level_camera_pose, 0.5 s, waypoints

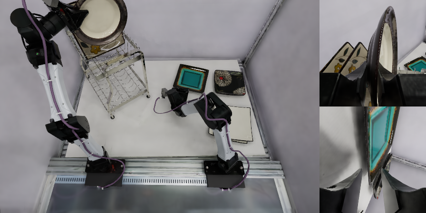R 158 922 626, 21 42 88, 10 -91 41, 34. L -282 380 615, 66 -18 73, 75 24 -61, 14. Camera 969, -1 87 49, 100 1 0
R539731407521542588510409541034 L429595404566482573575524439014

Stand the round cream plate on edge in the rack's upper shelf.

R542732405525542587509409541034 L429597405565485574576521438000
